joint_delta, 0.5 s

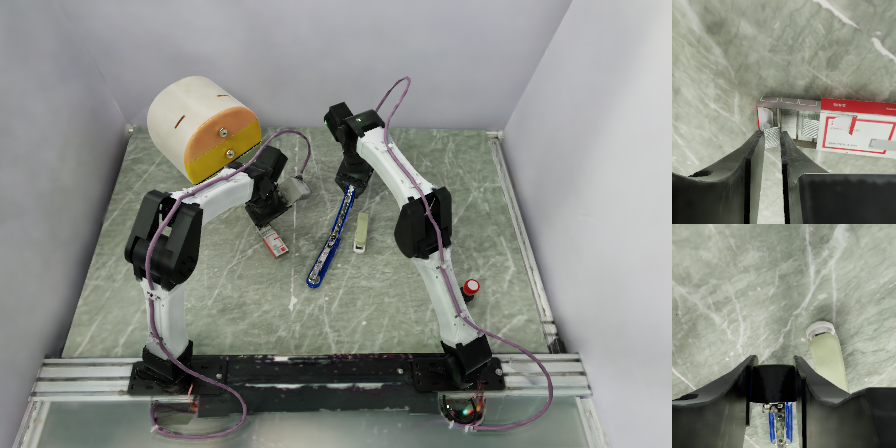R joints 28 145 145 -82 13 52, 444 -85 88, 24 -13 -96, -44 -90 2, 27. L joints -26 115 82 -41 -1 33, 381 147 33, 27 -12 -96, -83 -54 -16, 12. Camera -186 4 948, 52 -4 -85, -2 -100 4

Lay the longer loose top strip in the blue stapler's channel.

R500500500500500500495 L510506525478532505496
